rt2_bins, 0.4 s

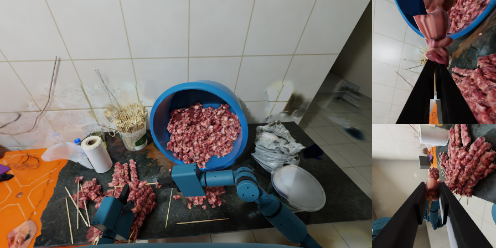R 384 86 246, 10 94 -32, -3 -32 -95, 17. L 393 227 199, 100 -8 0, -3 -33 -94, 2. Base. Camera 60 0 798, 77 -1 -63, 0 -100 1

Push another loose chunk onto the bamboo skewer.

0 128 128 128 128 128 126 143 128 128 128 128 128 128 255 128 128 128
